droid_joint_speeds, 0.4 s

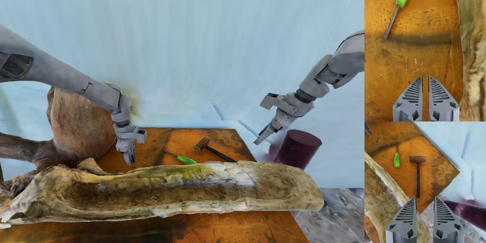R joints 83 -69 -156 -110 69 -53 31, 380 -343 206, 30 17 -94, 74 -66 12, 60. L joints -49 36 150 -92 -48 24 -47, 384 282 42, 0 2 -100, -100 5 0, 20. Base. Camera -117 24 581, 87 -1 -50, -1 -100 1

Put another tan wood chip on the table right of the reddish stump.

[0.00, 0.00, 0.00, 0.00, 0.00, 0.00, 0.00, 0.50, -0.51, -0.20, -0.02, -0.53, -0.01, 0.34, -0.17, 0.83, 0.000, 0.000, 0.000]
